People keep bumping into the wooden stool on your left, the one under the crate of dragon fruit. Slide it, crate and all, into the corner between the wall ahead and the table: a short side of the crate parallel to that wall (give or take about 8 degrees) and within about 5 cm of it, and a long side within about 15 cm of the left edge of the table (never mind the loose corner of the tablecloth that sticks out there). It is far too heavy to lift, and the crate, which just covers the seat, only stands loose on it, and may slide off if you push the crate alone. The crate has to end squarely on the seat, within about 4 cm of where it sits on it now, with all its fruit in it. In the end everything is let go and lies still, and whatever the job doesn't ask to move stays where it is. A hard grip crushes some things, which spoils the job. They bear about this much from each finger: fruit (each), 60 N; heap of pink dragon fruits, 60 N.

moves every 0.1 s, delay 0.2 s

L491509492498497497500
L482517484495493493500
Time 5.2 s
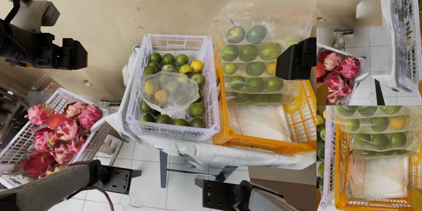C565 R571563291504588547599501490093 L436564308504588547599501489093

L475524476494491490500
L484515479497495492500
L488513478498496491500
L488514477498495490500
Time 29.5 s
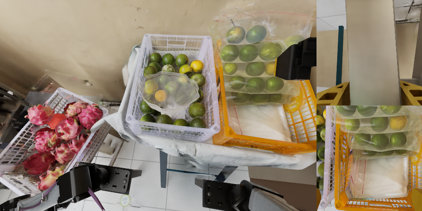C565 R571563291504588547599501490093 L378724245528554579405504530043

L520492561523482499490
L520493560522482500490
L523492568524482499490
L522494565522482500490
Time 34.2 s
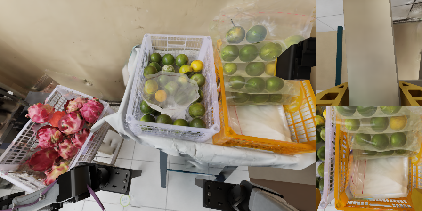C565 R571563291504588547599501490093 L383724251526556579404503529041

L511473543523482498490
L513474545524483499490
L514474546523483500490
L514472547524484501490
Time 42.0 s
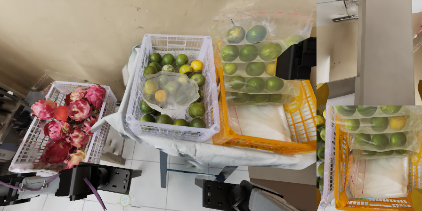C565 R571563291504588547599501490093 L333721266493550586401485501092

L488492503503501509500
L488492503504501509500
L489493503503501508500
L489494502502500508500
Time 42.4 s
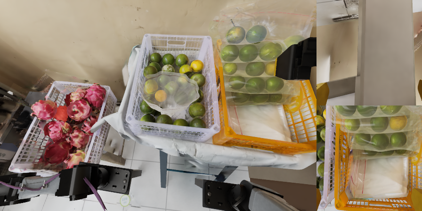C565 R571563291504588547599501490093 L333721266493549587401485501092

L489496501501500507500
L491497500500500506500
L495498500
L497499500
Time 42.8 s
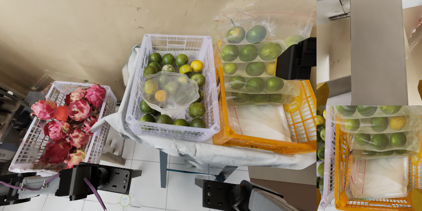C565 R571563291504588547599501490093 L332720267491547588402479501092

hold
hold
hold
hold
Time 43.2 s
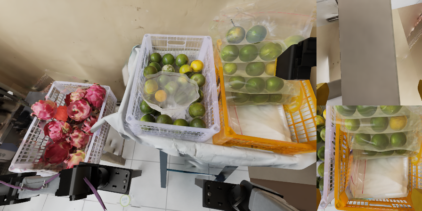C565 R571563291504588547599501490093 L331720267490546588403476501092

hold
L498498499500500499460
L498498499500500499460
L498497499500500499460
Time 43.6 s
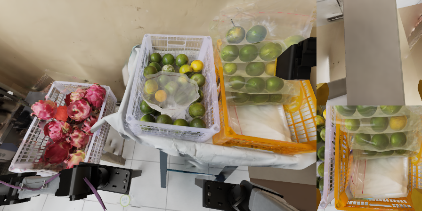C565 R571563291504588547599501490093 L331720267490547588403477501083

L498495501502499499460
L497494501503499499460
L498494501503499498460
L498494501503499498460
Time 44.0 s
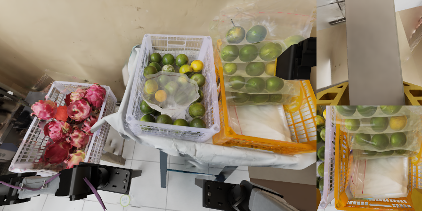C565 R571563291504588547599501490093 L331721267490549587403476502043

L498494502503499498460
L498494501503499498490
L498494501503499498490
L498494502503499498490
L498494501503499498490
L498494501503499498490
L498495501503499498490
L498495501503499498490
L498495501503499498490
L500493505503502503490
L502492510503506507490
L504492514504509511490
L505492519504512515490
L507491524505514519490
L509491529505517523490
L510491534506520527490
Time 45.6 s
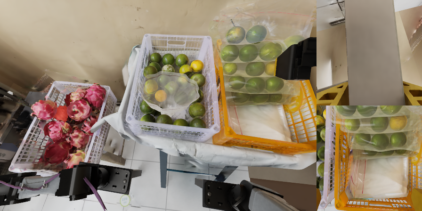C565 R571563291504588547599501490093 L331721267490549587403476503043

L512491540506523531490
L513492547507526535490
L515492554507529539490
L516493556507528539490
L517494558507528539490
L520494559507528538490
L521494560507527538490
L522494561508527538490
L522494562507527538490
L523493562507528538490
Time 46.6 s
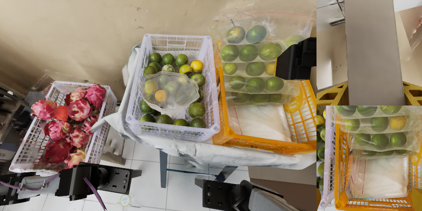C565 R571563291504588547599501490093 L332721267490549587403475503042

L523493562507528538490
L523493562508528538490
L525493563508528538490
L525493563508528538490
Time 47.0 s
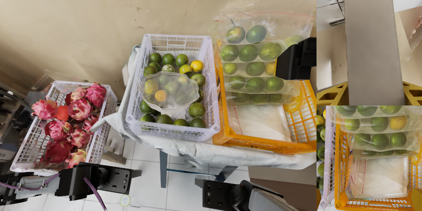C565 R571563291504588547599501490093 L333721267489549586403475502043

L524492563508528538490
L524491563508528538490
L525491563508528538490
L526491563508528537490
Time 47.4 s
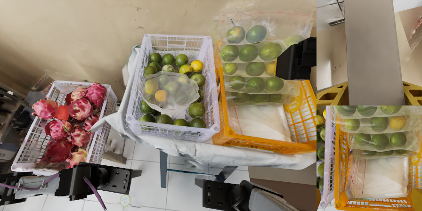C565 R571563291504588547599501490093 L334721267489549586403475501043

L526491563508528537490
L529492573508531539490
L528493569508529537490
L524491565508529537490
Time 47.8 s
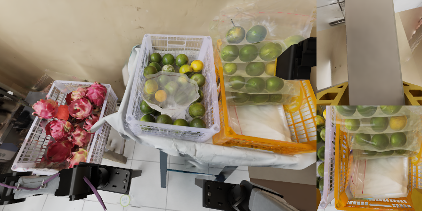C565 R571563291504588547599501490093 L334721268488550586403475501043

L525491564508528537490
L527491564508528536490
L528490561508528536490
L528489560508528535490
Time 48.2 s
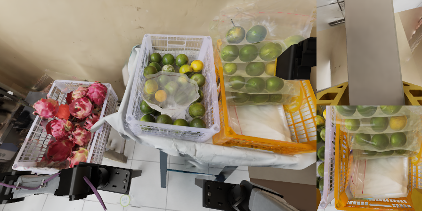C565 R571563291504588547599501490093 L335721269488550586403475501043

L529489559509528535490
L530488559509528534490
L531487558509528534490
L532487559509528534490
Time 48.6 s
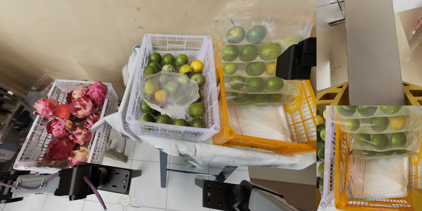C565 R571563291504588547599501490093 L336721269487550586403475500043

L532487560509527533490
L532488561509527533490
L533487561509527532490
L533487560509528532490
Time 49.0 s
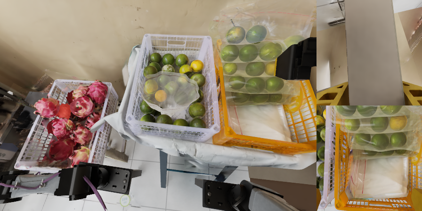C565 R571563291504588547599501490093 L337721269486550586403475499043

L533487561509528531490
L537487571509530533490
L535489567509528531490
L531488563509528532490
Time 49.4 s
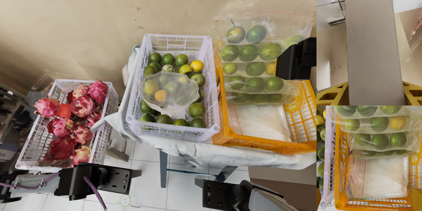C565 R571563291504588547599501490093 L338721270486550585403475499043

L531487561509528531490
L533486558510527531490
L534487560510527530490
L534486560510527530490
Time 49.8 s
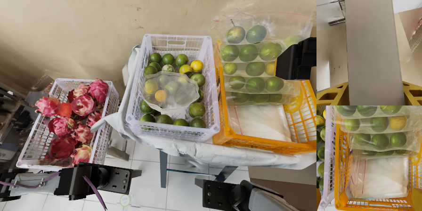C565 R571563291504588547599501490093 L338721271486550585403475499043

L535486560510527529490
L535486560510527529490
L536485560510527528490
L537485560510527528490
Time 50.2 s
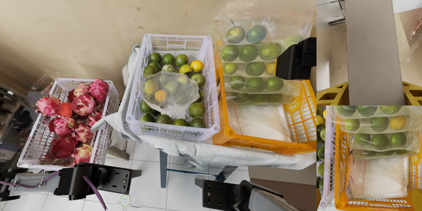C565 R571563291504588547599501490093 L339721272485550585403475498043

L538485561510527527490
L536485560510527527490
L535485560510527527490
L534485559510527527490
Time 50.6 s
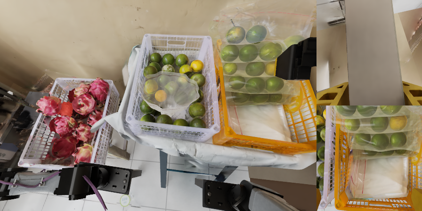C565 R571563291504588547599501490093 L340721272485550585403475497043

L534485558510527527490
L500500500500500500490
hold
L504500503
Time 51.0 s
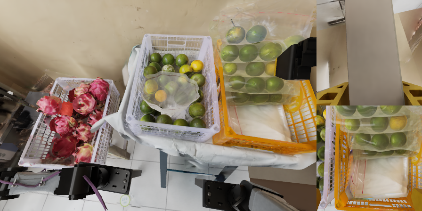C565 R571563291504588547599501490093 L340721273484551585403475497043

L504500504
L504500504
L504500504
L504500504
